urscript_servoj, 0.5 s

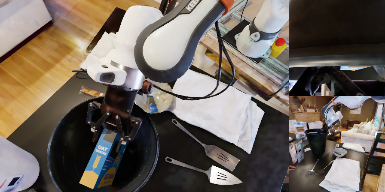R joints -2 33 -2 -95 74 157 -93, 816 -27 241, 69 32 -65, -44 90 -2, 67. Camera 816 124 737, -30 -34 -89, -74 67 0
servoj([-0.0346, 0.5701, -0.0277, -1.6560, 1.2988, 2.7451, -1.6245])
rq_move(63)

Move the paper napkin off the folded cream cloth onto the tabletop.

servoj([-0.0215, 0.2738, -0.1362, -1.8820, 1.0579, 2.6402, -1.4045])
rq_move(139)
